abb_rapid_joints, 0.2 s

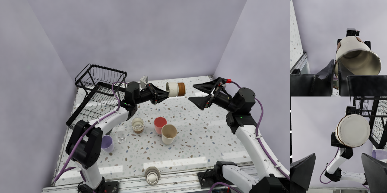R joints -9 58 45 15 -53 90, 300 -189 369, 71 71 2, 3 0 -100, 88. L joints -33 104 73 26 37 -89, 355 -86 305, 33 -94 -6, 4 -5 100, 7. Camera -108 56 873, 63 -3 -78, -9 -100 -3
T_ROB_R: MoveAbsJ [-8.9,58.1,45.2,15.3,-53.4,90.4], vmax, fine, tool0;
T_ROB_R: g_MoveTo 88.4;
T_ROB_L: MoveAbsJ [-33.3,103.7,73.3,26.2,37.2,-88.7], vmax, fine, tool0;
T_ROB_L: g_MoveTo 6.7;

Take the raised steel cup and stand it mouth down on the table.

T_ROB_L: MoveAbsJ [-33.5,102.8,73.3,30.4,36.2,-89.9], vmax, fine, tool0;
T_ROB_L: g_MoveTo 0.0;
